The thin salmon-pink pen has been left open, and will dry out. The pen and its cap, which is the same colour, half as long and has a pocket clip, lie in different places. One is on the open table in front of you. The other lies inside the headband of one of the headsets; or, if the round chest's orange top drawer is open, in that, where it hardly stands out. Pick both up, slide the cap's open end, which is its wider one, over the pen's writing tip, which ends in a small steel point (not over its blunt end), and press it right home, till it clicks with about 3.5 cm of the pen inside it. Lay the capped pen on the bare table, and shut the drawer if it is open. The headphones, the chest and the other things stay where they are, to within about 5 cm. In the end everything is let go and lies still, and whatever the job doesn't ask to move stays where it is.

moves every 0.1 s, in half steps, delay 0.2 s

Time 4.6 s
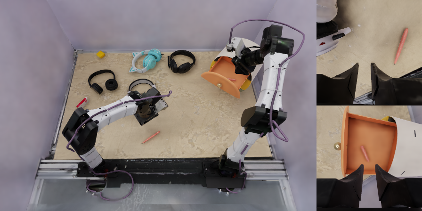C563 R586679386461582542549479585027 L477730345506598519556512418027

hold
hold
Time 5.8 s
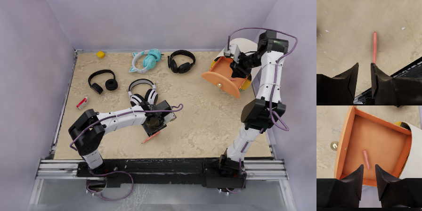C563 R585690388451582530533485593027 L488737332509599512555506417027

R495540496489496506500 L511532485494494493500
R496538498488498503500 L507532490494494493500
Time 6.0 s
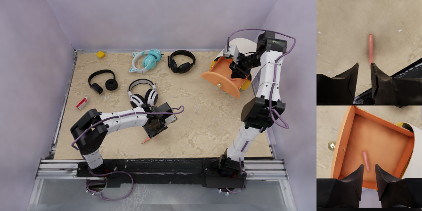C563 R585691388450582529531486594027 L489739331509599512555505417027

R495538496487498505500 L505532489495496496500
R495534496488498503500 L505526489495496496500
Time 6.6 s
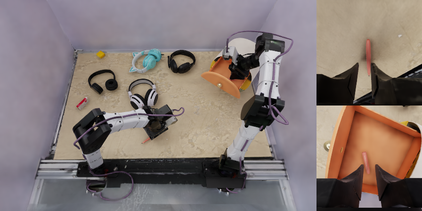C563 R585695388449582525531490595027 L490743331510599512556504417027

R496518498 L502516490495498496500
R496510498 L502512490495498496500
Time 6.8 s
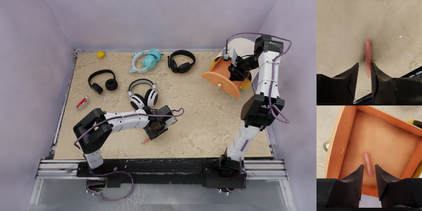C563 R585698387449583523531492595027 L490744330510599512556504417027

R496508498 L500512489495498496500
R495508496 L499512488495498498500
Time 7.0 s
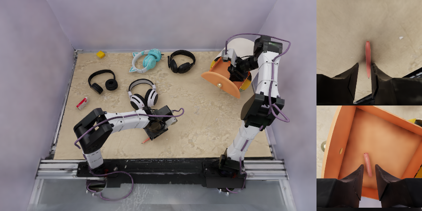C563 R585698388449583523531492595027 L490744331511599512556504417027

R495508496 L500510489495498498500
R495504496 L501508492
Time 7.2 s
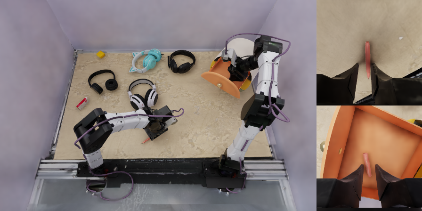C563 R585699388449583523531492595027 L490745330511599511556503417027

L501508492
R499498497 L500506491
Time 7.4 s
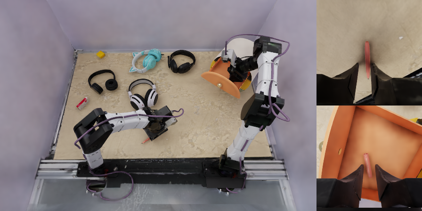C563 R585700388448583523531493595027 L490745330511599511556503417027

L501506492
L499506493
L501506492
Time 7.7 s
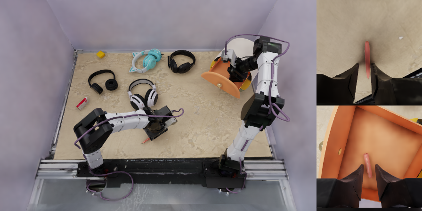C563 R585700388448583523531493595027 L490745330511599511556503417026

L501506492
L501506492
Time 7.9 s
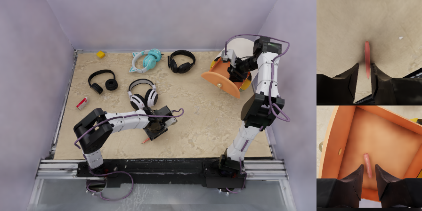C563 R585700388448582523531493595027 L490745330511599511556503417026

L501506492
L501506492
R500500500 L501504492
R500504500 L501502492
R500504500500500500474 L501502494496498498473
R500504500500500500474 L501504492496498498473
R499502502500500500484 L497502497498498499484
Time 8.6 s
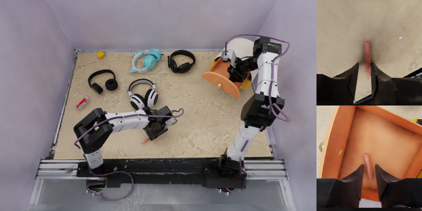C563 R585700387448582523531492595016 L490745330512599510557502418016

R502502501500500500492 L496502500500498500492
R502502501500500500492 L496502500500498500492
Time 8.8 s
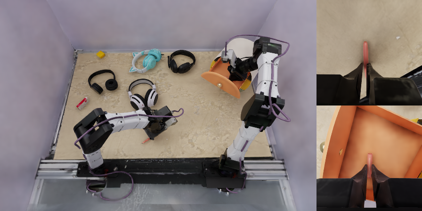C563 R585700387448582523531493595010 L490745329512599509557501418008

R502502501500500500492 L496502498500498500492
L496502498
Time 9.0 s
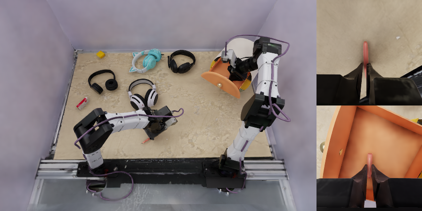C563 R585700387448582523531493595009 L490745329513599510557501418008

L496502498
L496502498
L496502498
L496502498
L496502498
L496502498
L496502498
L496502498
L496502498
L496502498
L496502498
L496502498
R500472500507500499492 L496472498
R500440500514500497492 L496444498
R497396501529500498492 L497422501499488497492
R494354499543500497492 L503400508500480491492
R471356481537502501492 L509402515502472486492
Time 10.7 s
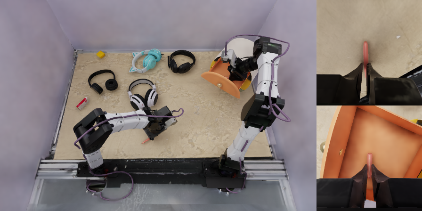C563 R585697388448582526530489595009 L489744328510599508558500418008

R453374462525504507492 L510416517500468485492
R443410455512506512492 L503436519499466488492
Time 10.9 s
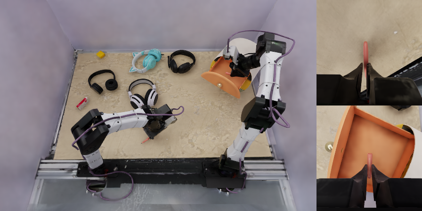C563 R585689389449580533530481593009 L490739329513599509561499421008

R430448452493510521492 L504444521497464488492
R420472448479514528492 L507442525498462484492
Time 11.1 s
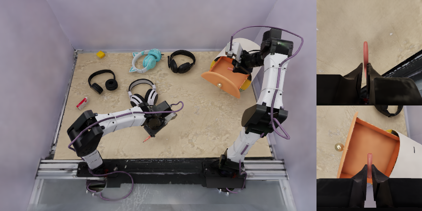C563 R582680386449576540530473591009 L491735330516598510566497425008

R429490453474514526492 L511440525501466483492
R429500447466516529492 L515436531502462481492
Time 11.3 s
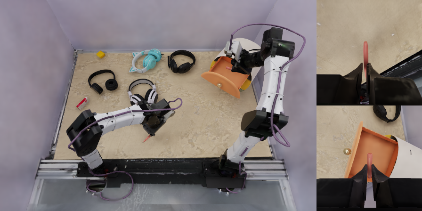C563 R578675383447574541532473591009 L491734330516598509572495431008

R427502442463518530492 L520434535503460479492
R443502451470516524492 L517442531503468484492
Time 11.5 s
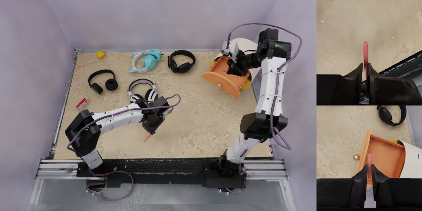C563 R572675379443573537536482591009 L491731332518598510579492439008

R440504447466516522492 L515444535503464484492
R441506446464518523492 L518442538502462481492
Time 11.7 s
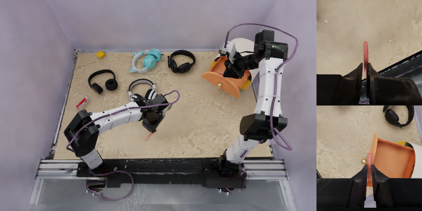C563 R568676376440573533539490591009 L492730334520597511583489445008

R437518440455520522492 L520438544503454479492
R436522437449520521492 L522436549503450477492
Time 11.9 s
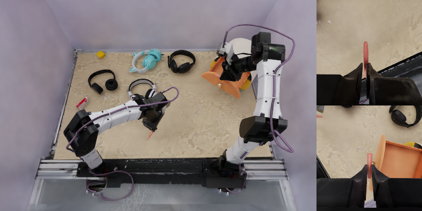C563 R563677371438572529543501590009 L493728335522597512587486453008

R441524441449522517492 L524436550504450476492
R445528441447522516492 L525436552504450476492
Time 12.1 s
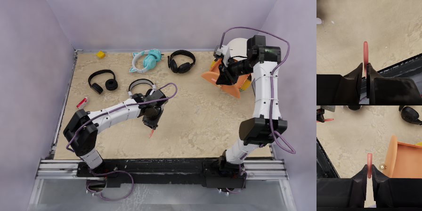C563 R559680367435573523546513588009 L493727338523596514592483464008

R443534436453524519492 L527436553505452474492
R441534435461526520492 L529436554507456475492
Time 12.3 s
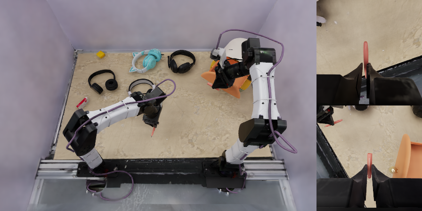C563 R555682362434573517549525583009 L494725340524596516595480475008

R443530440471526520492 L527440549508462477492
R441524450480526522492 L527440549508464477492
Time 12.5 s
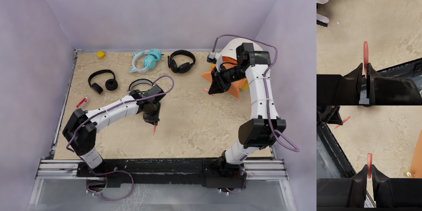C563 R552686358432573512551535578009 L494724342526595517596477483009

R440524458481526522492 L524440550508462477492
R439528465481524522492 L524442550510464478492
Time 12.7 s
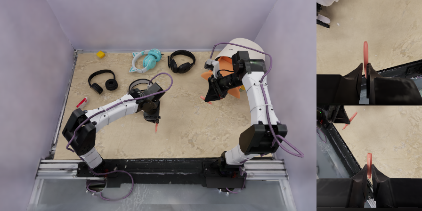C563 R548689351430571509554543572009 L496723344527594519596474492009

R439528465480524522492 L524442550510462478492
R438528466479526523492 L523440552510462478492
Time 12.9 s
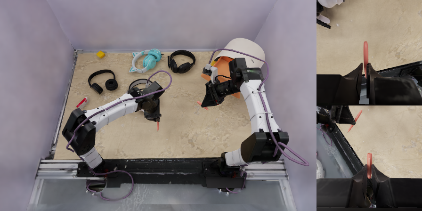C563 R544692346428568509556550567009 L496721345528594521596471500009

R440526467480526522492 L522438554511464481492
R440526467479526523492 L521438557511462481492
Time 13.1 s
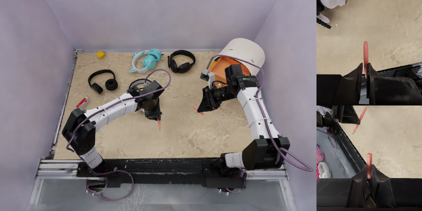C563 R540697340425565509557557559009 L498720347530593522594467510009

R439524469481526524492 L521440557513462481492
R440524472481526524492 L518446554510464482492
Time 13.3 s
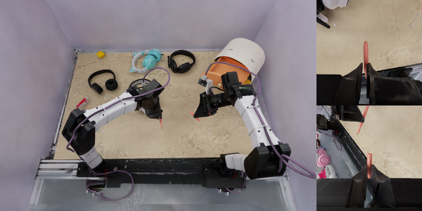C563 R536700335423563509557563553009 L499718349532592524592464517009

R455510489487520519492 L512452547512472488492
R456502500490518518492 L514452548512472488492
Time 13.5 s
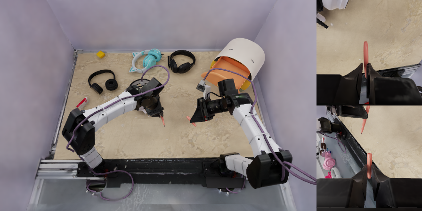C563 R532704331420560510557568546009 L500717350532591526589461525009

R459500508491516516492 L515452546512472488492
R460508502490514513492 L516452544512472488492
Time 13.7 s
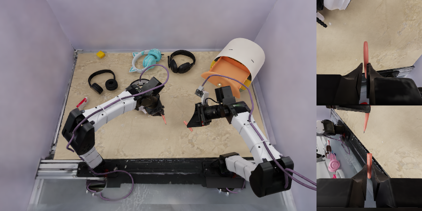C563 R530706329419558511556571542009 L501716351533590527587460529009

R462506501491514511492 L516454542511474490492
R468500508493514510492 L515458540513478490492
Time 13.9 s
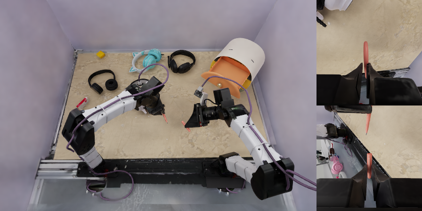C563 R527707328418556511555574538009 L501715352533590529585458533009

R474496519497512507492 L515462531512482492492
R479494528500512504492 L515468522511484494492
